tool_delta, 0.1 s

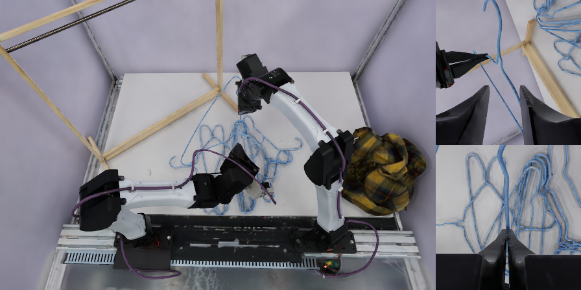R 56 751 560, -27 85 46, 96 23 13, 3. L 39 760 402, 42 42 81, -40 88 -25, 35. Camera 962, -3 87 49, 100 3 0

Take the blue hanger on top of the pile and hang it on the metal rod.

R519487460509507506497 L493469508505504512499
